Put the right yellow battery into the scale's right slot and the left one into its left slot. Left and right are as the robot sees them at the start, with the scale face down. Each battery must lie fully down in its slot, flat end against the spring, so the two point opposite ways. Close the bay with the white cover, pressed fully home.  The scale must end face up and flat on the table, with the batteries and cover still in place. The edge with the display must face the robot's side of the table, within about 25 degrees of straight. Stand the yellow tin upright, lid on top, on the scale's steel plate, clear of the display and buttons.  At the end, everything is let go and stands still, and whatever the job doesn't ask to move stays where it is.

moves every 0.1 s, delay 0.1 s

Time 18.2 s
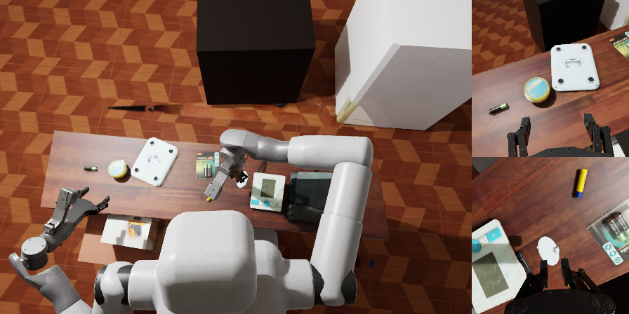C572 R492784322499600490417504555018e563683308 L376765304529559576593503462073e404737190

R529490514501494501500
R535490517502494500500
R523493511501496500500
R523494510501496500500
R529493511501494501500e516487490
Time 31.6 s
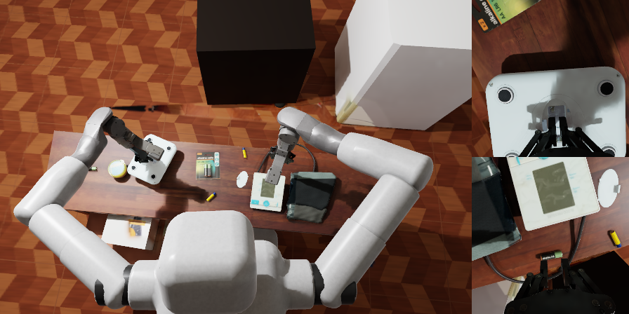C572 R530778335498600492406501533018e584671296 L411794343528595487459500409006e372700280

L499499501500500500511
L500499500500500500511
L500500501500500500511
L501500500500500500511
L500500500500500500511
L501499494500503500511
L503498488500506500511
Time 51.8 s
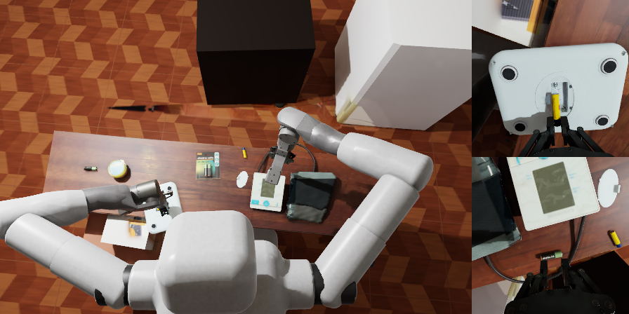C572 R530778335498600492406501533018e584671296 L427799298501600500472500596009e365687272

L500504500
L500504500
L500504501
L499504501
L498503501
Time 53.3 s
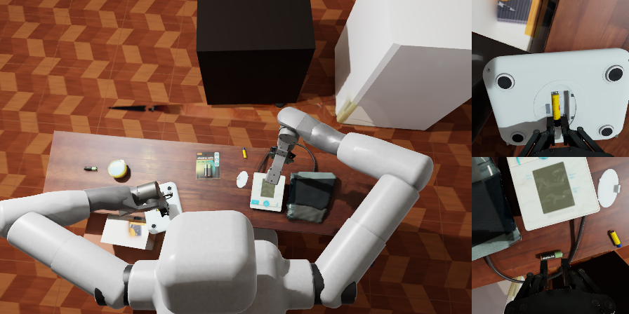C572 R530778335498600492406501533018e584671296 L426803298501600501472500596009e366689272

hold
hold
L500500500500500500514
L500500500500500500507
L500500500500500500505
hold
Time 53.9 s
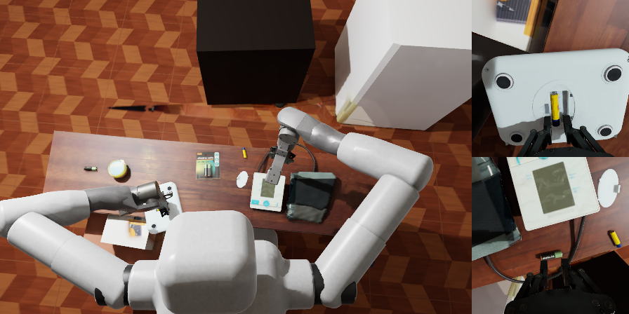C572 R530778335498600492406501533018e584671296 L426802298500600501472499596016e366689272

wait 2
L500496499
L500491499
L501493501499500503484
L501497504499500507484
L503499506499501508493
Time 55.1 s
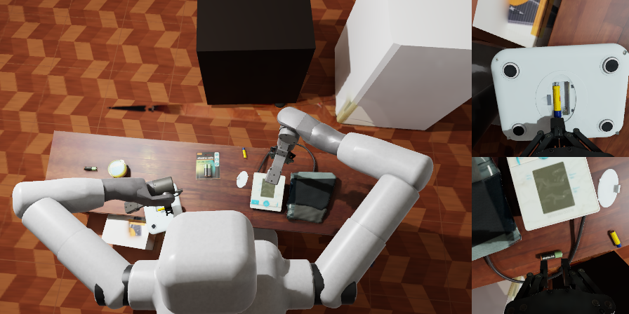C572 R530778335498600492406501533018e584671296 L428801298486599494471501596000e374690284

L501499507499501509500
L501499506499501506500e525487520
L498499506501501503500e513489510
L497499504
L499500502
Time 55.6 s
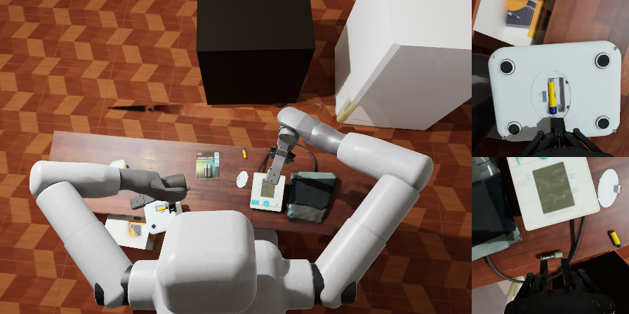C572 R530778335498600492406501533018e584671296 L428801300476597493472500596000e383686294

hold
hold
L498501501
L497502501500499500500
L498502501e507491505
L497502501e508489505
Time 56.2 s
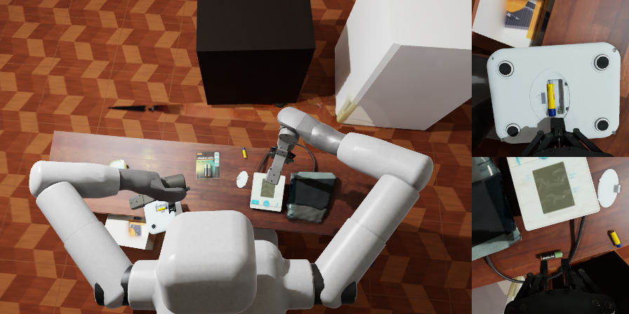C572 R530778335498600492406501533018e584671296 L428801299477597492471500596000e384685294

L495501501
L496501500
L496501500
L495501500
L497501499e502496501
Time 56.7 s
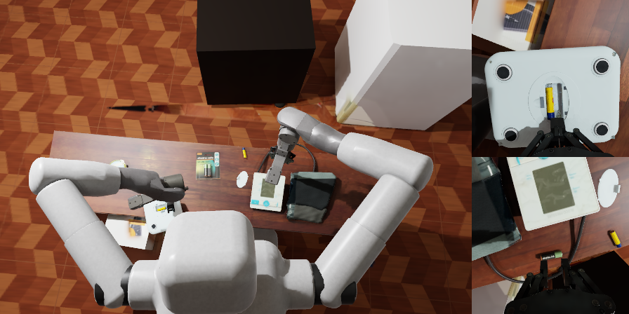C572 R530778335498600492406501533018e584671296 L426802300476597493471500596000e385683295

L497501499e502496501
L496501499
L497500499
L497501499501500495500
L497501499502500490500
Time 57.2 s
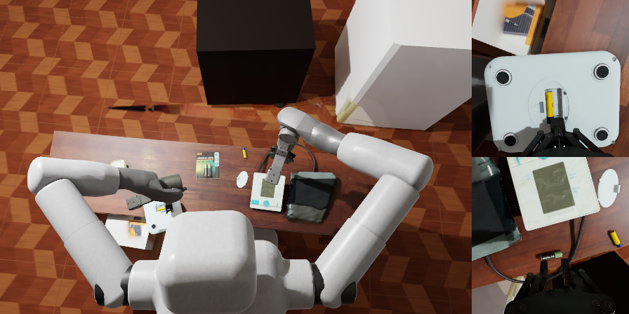C572 R530778335498600492406501533018e584671296 L425802300479598494472500596000e382682292

L495501497502499490500
L495501497502499490500e469505471
L496501497502499489500e467508466
L498502496502498487500
L498502496501499493500
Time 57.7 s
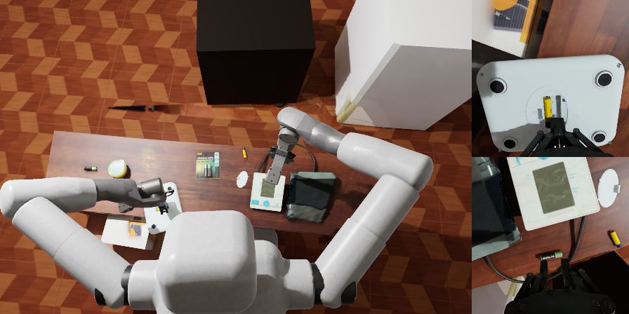C572 R530778335498600492406501533018e584671296 L424803300499600500472500596000e371682280

L496502497
L498502499e491513489
L498503499e490517487
L500503498
L500500500
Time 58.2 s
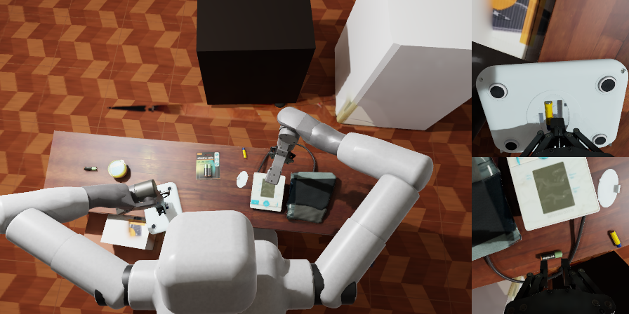C572 R530778335498600492406501533018e584671296 L423804299500600500471500596000e367685274

hold
L500499500
hold
L500495500
L499490500
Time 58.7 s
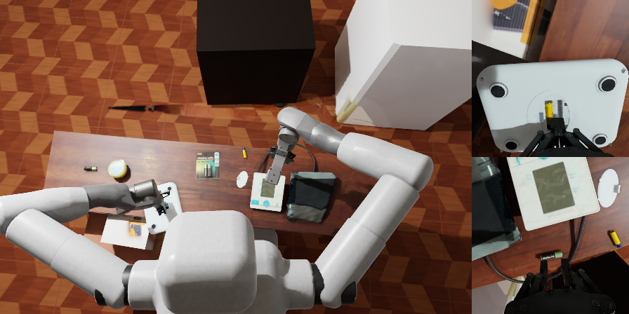C572 R530778335498600492406501533018e584671296 L423803299500600500471500596000e366685273

L499475500501500500519
L500462500501500500519e487494476
L501474502501500500515e491499483
L502491504
hold
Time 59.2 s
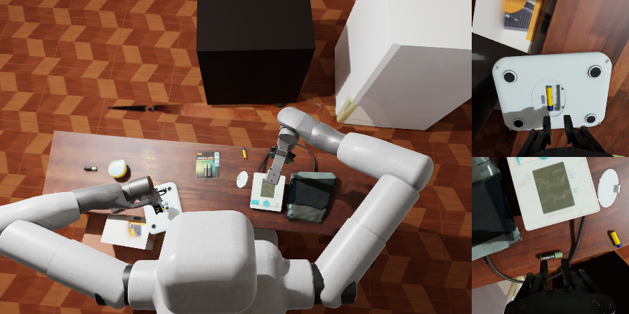C572 R530778335498600492406501533018e584671296 L422792299500600500471500596018e363683267

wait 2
L501500502e501500501
L502501506500499500500e502500504
L503502511501497499500e504499508
L504504519502496499500e506499511
L507505525502495499500e509500516
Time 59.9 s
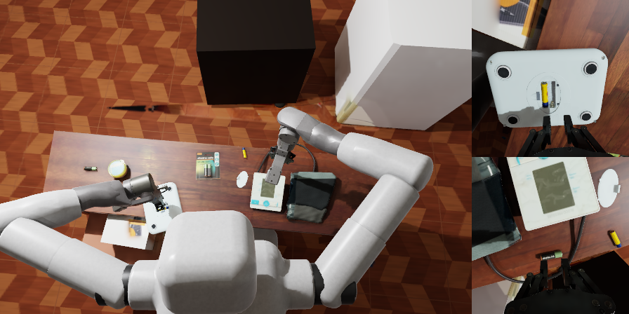C572 R530778335498600492406501533018e584671296 L424793303501600501468499595018e365683270

L511505531503494498500e512501519
L514505536504492497500e514501521
L517505541504491497500e517502524
L520505545505490497500e520504526
L525504549506488496500e522506527
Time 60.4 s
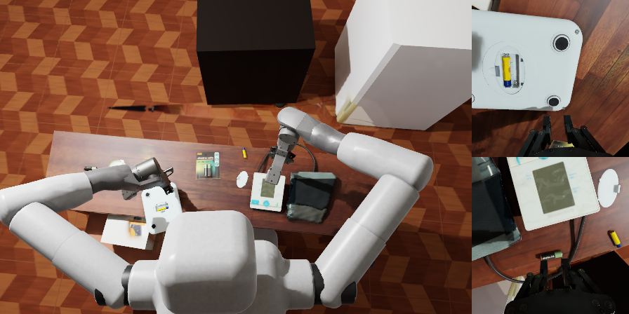C572 R530778335498600492406501533018e584671296 L430795319505600507455496589018e371683280

L529504551506486495500e525508527
L534503552506484495500e528509527
L537502552506483495500e530511527
L540500550505483494500e532512525
L541500546504481494500e533513523
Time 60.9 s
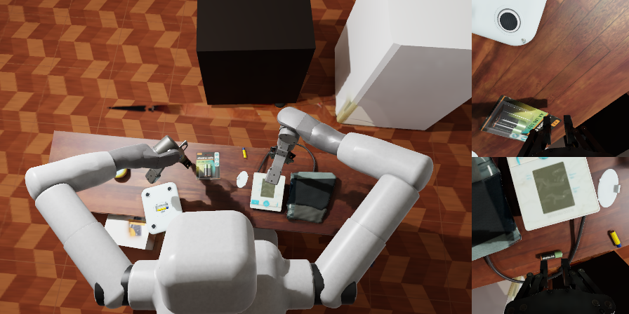C572 R530778335498600492406501533018e584671296 L445796345510598519432493573018e384687294

L541500542503480494500e535514520
L543501536501479493500e536515518
L542501530500478493500e537516516
L542502523498479494500e537516513
L541503515495479495500e537517510
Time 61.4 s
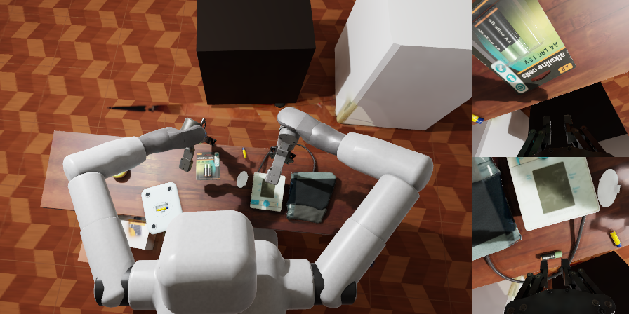C572 R530778335498600492406501533018e584671296 L466796364512596525409501541018e401694304

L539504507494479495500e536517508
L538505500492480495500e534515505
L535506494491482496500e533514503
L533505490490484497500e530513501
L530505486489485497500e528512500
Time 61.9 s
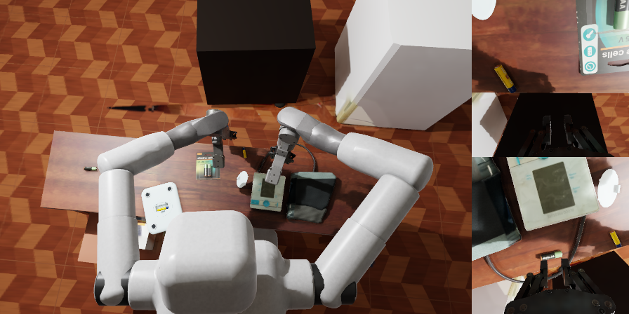C572 R530778335498600492406501533018e584671296 L486799365513598515401513503018e419702308

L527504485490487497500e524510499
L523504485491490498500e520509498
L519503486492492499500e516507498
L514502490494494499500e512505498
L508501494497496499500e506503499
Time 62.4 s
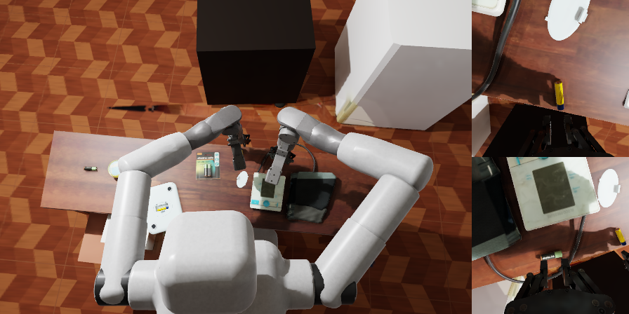C572 R530778335498600492406501533018e584671296 L497800359515599503402516485018e428706308

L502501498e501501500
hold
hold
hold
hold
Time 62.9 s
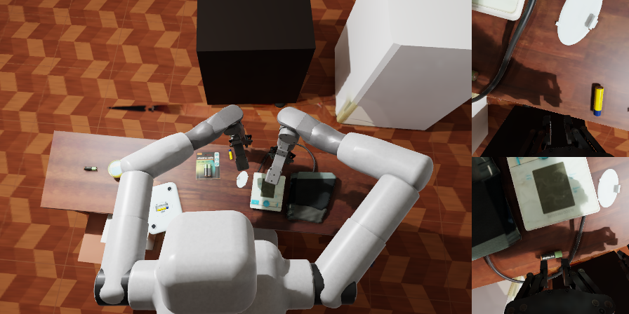C572 R530778335498600492406501533018e584671296 L498800358516599502403516482018e429706308

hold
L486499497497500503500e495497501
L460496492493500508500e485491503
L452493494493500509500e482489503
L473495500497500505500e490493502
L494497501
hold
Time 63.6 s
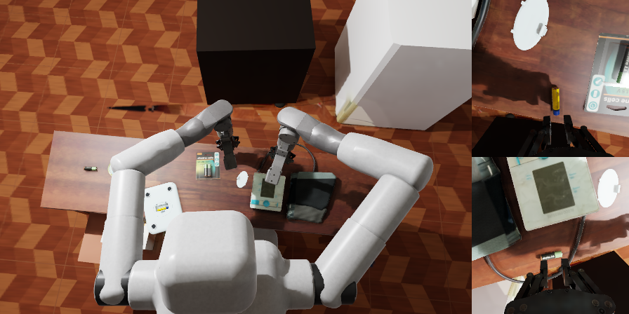C572 R530778335498600492406501533018e584671296 L485799354507599493402506481018e425704308

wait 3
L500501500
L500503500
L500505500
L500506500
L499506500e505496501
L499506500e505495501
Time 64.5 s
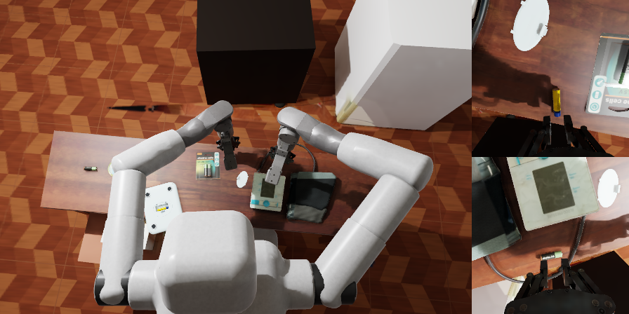C572 R530778335498600492406501533018e584671296 L485801354508599492402506481018e425704308

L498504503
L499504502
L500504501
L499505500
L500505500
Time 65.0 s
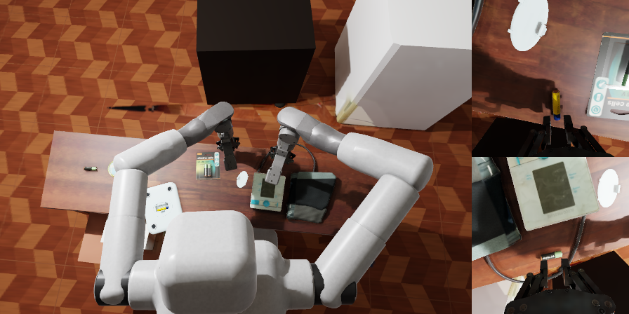C572 R530778335498600492406501533018e584671296 L485802355507599493402506481018e427703308

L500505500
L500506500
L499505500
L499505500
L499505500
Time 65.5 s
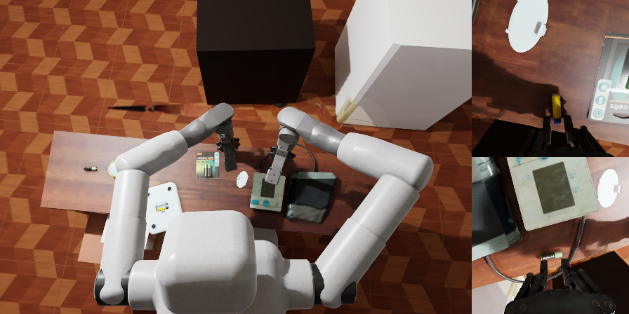C572 R530778335498600492406501533018e584671296 L485804355507599493402506481018e427704308

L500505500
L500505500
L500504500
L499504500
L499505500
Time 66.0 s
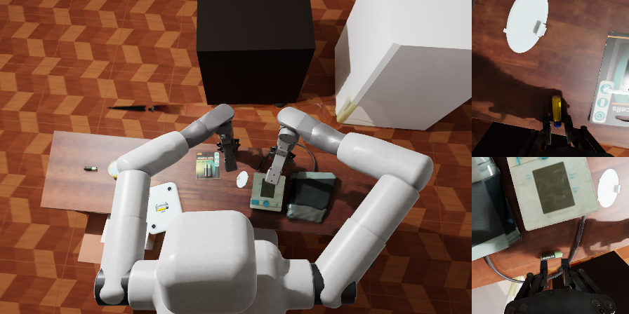C572 R530778335498600492406501533018e584671296 L485805355507599493402506481018e428705308

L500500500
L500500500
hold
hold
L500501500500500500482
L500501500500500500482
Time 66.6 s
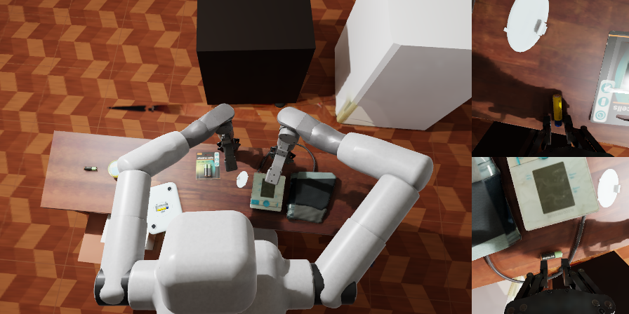C572 R530778335498600492406501533018e584671296 L485805355507599493402506481010e428705308

L500501500500500500491
L500500500500500500492
L500500500500500500492
L500500500500500500492
L500494500
L499488500
L500481501
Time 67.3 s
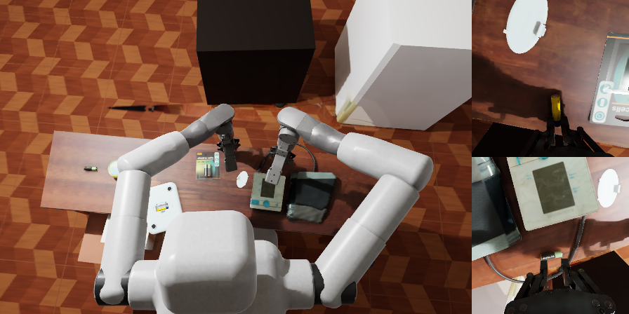C572 R530778335498600492406501533018e584671296 L485804354507599492402505482009e428704308

L500477502
L501484502
L501493502
L501498500
L501498500
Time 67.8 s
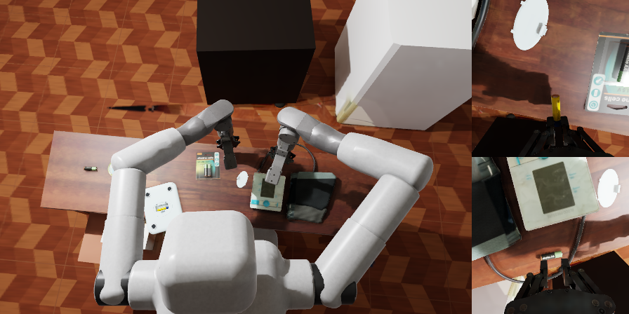C572 R530778335498600492406501533018e584671296 L485799355507599493402506481009e426701309

L500498501
hold
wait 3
L501500500500499499492e498499500
L503499498500496497492e495498500
L505498497499493495492e491496500
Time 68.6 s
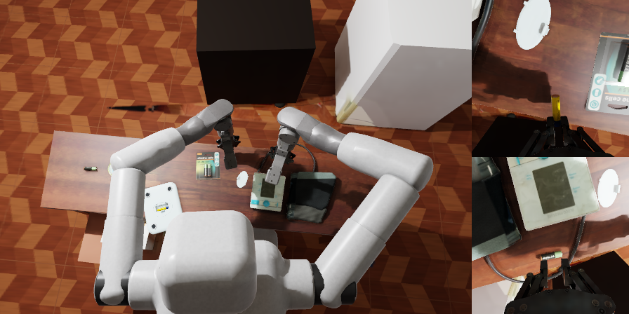C572 R530778335498600492406501533018e584671296 L486798355509599493403508479009e424700309

L506498496498489493492e487494500
L506497496499485491492e482491500
L503495496499482490492e477489500
L499494496498479490492e475487498
L495495497498476491492e474486497
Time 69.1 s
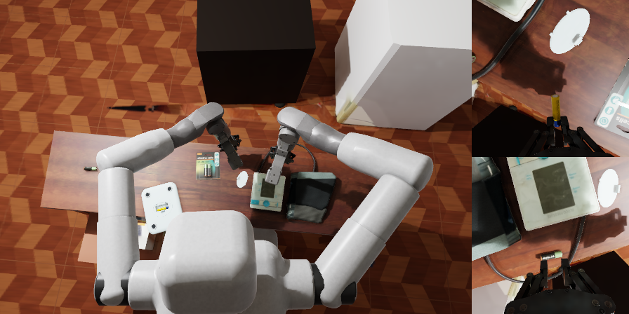C572 R530778335498600492406501533018e584671296 L489795353529596496416523451009e415696308

L488496497498473493492e472486495
L479497497497471494492e469485493
L469499496497469496492e468484491
L458503494498468500492e467484489
L449505487497468504492e468485487
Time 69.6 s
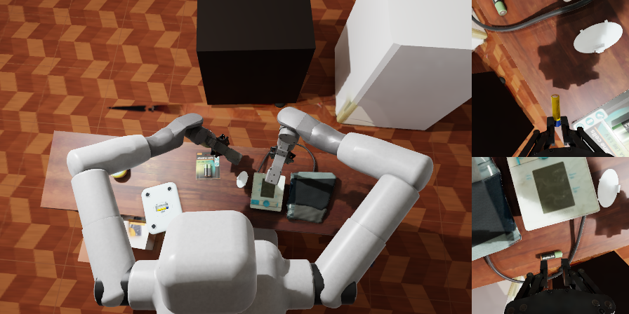C572 R530778335498600492406501533018e584671296 L480794352537593510453528416009e401689304

L441507479496469507492e468485485
L435508471495471509492e469486483
L432507462494473512492e470487481
L431505454494476514492e472489481
L434502447493480515492e474490480
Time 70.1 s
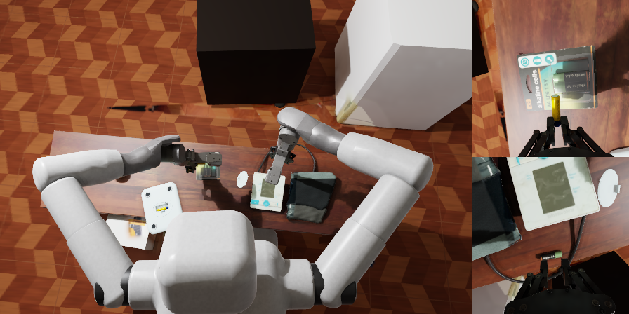C572 R530778335498600492406501533018e584671296 L449797337514598516501516401009e386683295

L438500443492484515492e477492481
L447496443491487515492e480494482
L454493445491490514492e483496484
L463492452493494511492e485496485
L471492460494496509492e488497487
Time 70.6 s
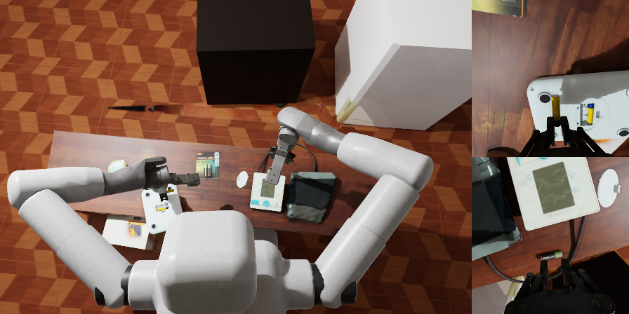C572 R530778335498600492406501533018e584671296 L421795306484599500525504403009e376679286

L479493470495497507492e492498491
L488496482497499504492e495499495
L495499493e498499498
L498500498
hold
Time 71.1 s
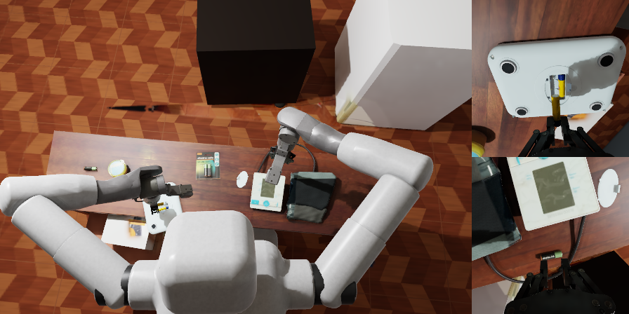C572 R530778335498600492406501533018e584671296 L416793297478597494527500404009e373679283

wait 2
L499502499
L499504500
L500505499
L500505500
L500505500
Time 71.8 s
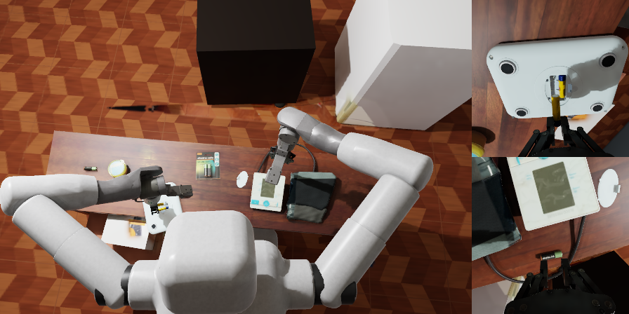C572 R530778335498600492406501533018e584671296 L415794297478597494527500404009e374679283

L500505500
L500505500
L500506500
L500506500
L500505500
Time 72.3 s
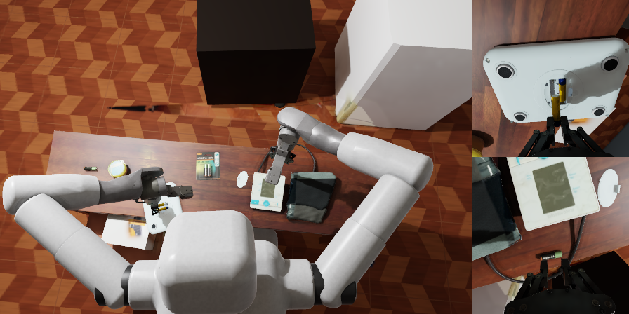C572 R530778335498600492406501533018e584671296 L415796297478597494527500404009e374681284

L501505500
L501505501
L501505501
L500505501
L500505501
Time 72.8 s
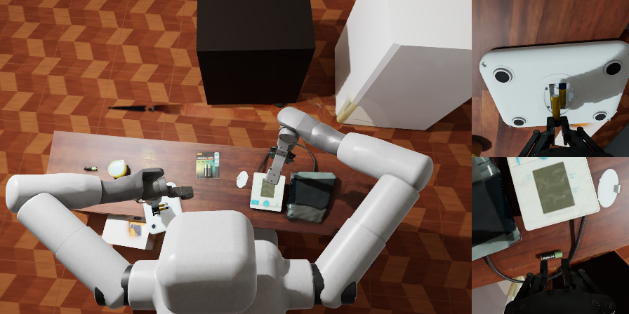C572 R530778335498600492406501533018e584671296 L415798297478597494527500404009e375682285

L500505501
L500505501
L502505501
L503504501
L504503501
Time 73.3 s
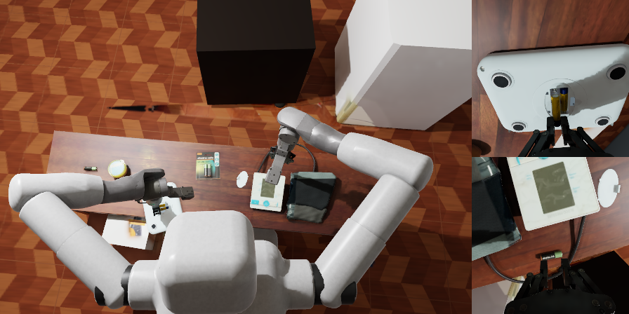C572 R530778335498600492406501533018e584671296 L416800297478597494527500404009e375683285

L503502501
L502503501
L501504501
L501504501
L501504500
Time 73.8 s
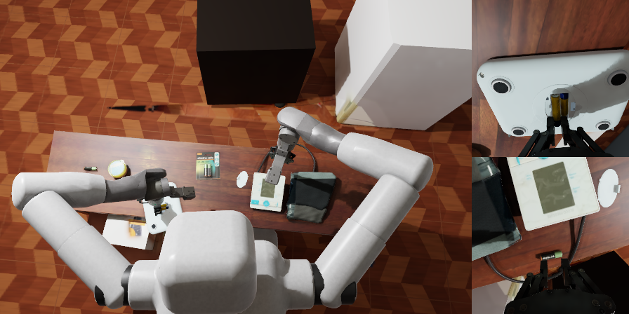C572 R530778335498600492406501533018e584671296 L416802298478597494527500404009e376684286

L501504500
L500500500
L500500500
hold
hold
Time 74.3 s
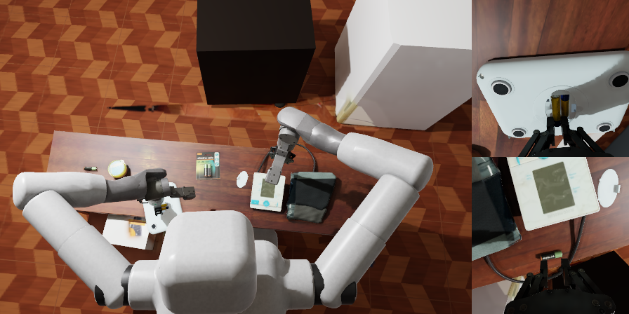C572 R530778335498600492406501533018e584671296 L416802298478597494527500404009e376684287

L500501500500500500514
L500501500500500500507
L500500500500500500505
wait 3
L500495500
L500489500
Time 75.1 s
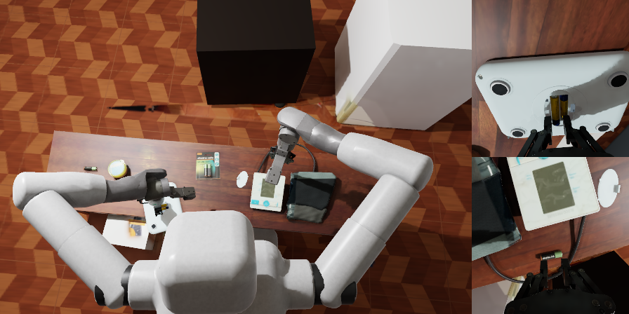C572 R530778335498600492406501533018e584671296 L417802297478597494527500404016e375684285

L499492500502500495484
L498498499503500489484
L496501497502499490493
L496500497502499490500
L497501498502499488500e473507460
